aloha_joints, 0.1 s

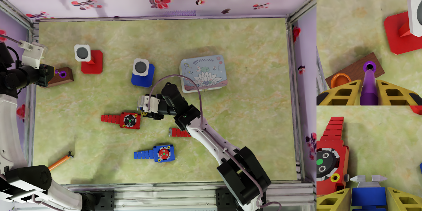R joints 35 127 78 5 -37 -32, 382 81 40, 13 82 -56, 99 -14 2, 35. L joints 17 125 118 -58 14 31, 515 412 157, 46 -11 -88, -29 -96 -3, 13. Camera 307 20 862, 9 0 -100, -2 -100 0
[0.292, 2.180, 2.056, -1.004, 0.246, 0.536, 0.14, 0.603, 2.215, 1.354, 0.086, -0.637, -0.557, 0.38]

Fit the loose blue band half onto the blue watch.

[0.293, 2.190, 2.030, -0.958, 0.236, 0.522, 0.00, 0.603, 2.215, 1.354, 0.086, -0.637, -0.557, 0.22]
